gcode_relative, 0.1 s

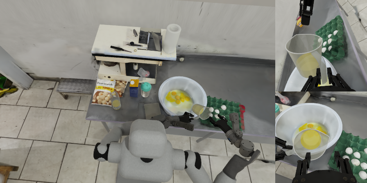R 296 -453 322, 83 29 -48, 34 -94 2, 55. L 312 -331 241, 33 -89 -33, -74 -2 -68, 15. Camera -94 43 1288, 48 3 -88, 9 -100 1

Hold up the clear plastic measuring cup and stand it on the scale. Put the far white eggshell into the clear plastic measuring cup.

T1 G91 G1 X6.3 Y-23.2 Z-9.6 A0.1 B-0.1 C-3.5 S55.8
T2 G91 G1 X0.0 Y0.0 Z0.0 A0.0 B0.0 C0.0 S0.0
